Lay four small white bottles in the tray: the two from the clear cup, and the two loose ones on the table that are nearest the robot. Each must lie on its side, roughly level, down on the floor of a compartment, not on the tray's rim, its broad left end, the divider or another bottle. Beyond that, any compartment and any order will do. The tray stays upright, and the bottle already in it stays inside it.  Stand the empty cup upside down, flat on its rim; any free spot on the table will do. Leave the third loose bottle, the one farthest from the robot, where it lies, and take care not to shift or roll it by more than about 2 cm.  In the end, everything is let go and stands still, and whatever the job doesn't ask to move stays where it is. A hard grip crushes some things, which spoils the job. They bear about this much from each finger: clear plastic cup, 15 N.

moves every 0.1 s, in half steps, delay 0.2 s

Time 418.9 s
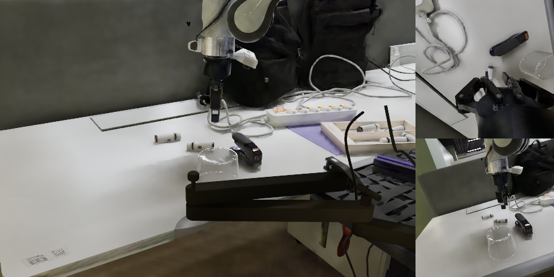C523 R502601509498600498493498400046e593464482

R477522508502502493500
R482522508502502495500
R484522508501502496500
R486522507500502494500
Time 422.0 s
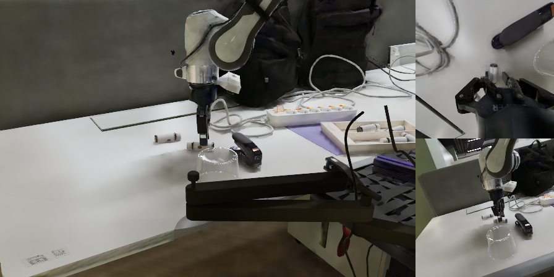C523 R496619509503600498491498400046e582479485

R487528506504496507500
R489524506504498505500
R489518506504498505500
R489512506504498505500
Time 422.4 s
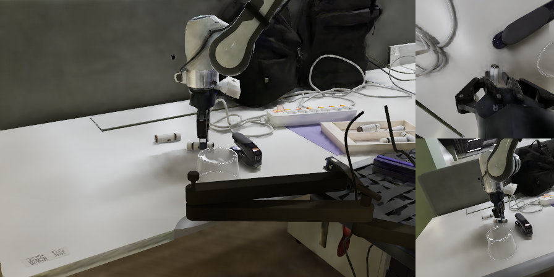C523 R496622510502600498492498400046e581481485

R489508506504498505500
R490506508504498505500
R492506507504498505500
R493506504
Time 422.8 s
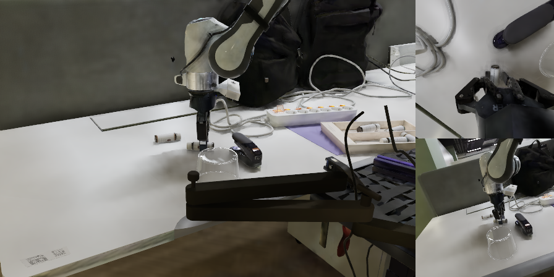C523 R496623510502600498492498400046e581482486

R496504501
hold
hold
hold
